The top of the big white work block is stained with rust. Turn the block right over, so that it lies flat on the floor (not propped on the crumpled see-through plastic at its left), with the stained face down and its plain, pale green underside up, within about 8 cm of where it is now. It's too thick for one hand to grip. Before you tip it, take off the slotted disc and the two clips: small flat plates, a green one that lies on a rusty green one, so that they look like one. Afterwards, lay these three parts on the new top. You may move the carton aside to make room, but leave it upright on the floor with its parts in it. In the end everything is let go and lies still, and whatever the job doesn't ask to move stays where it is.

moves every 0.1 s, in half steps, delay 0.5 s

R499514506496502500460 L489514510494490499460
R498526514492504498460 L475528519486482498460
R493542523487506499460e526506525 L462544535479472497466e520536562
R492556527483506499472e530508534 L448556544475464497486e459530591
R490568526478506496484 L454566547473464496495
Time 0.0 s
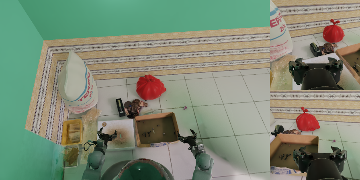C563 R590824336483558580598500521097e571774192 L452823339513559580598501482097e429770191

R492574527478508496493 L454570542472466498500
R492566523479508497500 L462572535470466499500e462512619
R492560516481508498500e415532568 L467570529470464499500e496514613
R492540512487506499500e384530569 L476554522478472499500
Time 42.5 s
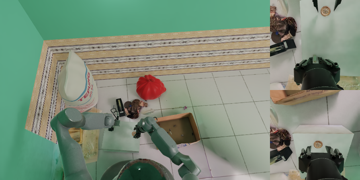C563 R496852335466594503493500400055e577775260 L454855347502599514492514401019e413701312

R593444499503502512500e555492453 L470430530500500500521
R595450496501502512500e545494451 L461434546500500500505e493438492
R580458498501502512500 L460442552e499446493
R570466502503502508500 L462452548
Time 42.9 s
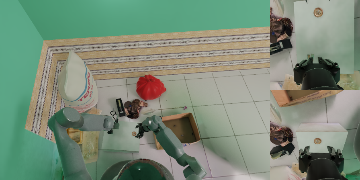C563 R502840334457590502494500400069e585774257 L453849342501599512491512401029e410696311

R550478497500502504500 L474468532
R537486497 L478478523
R519494498 L488490507
R508500497e495504491 L492498503
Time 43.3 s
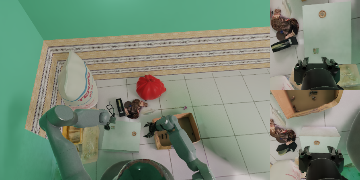C563 R519829333448585504494500400069e595772249 L447836350502599512491512401050e408685309

R503502495e493506492 L495502497
L495502497
L495502497
L495502497
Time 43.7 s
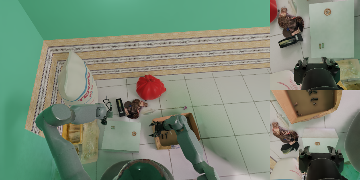C563 R526826333446584504493501400069e599771246 L443830355502599513491513401050e407681308

L496502498
hold
hold
hold
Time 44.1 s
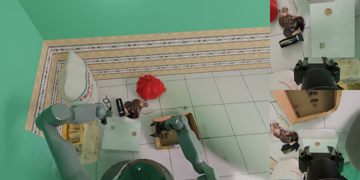C563 R526826333446584504493500400069e599771246 L443830355502599512491513401050e407681308

hold
hold
hold
hold
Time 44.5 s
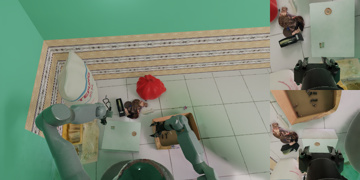C563 R526826333447584504493500400069e599771246 L443830355502599512491512401050e407681308

hold
hold
hold
hold
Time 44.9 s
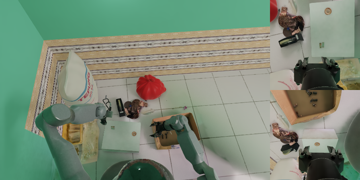C563 R526826333447584504493500400069e599771246 L443831355502599512491512401050e407681308

hold
hold
hold
hold
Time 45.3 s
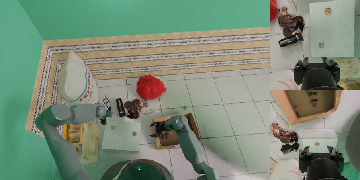C563 R526826333447584504493500400069e599771246 L443831355502599512491512401050e407681308

done
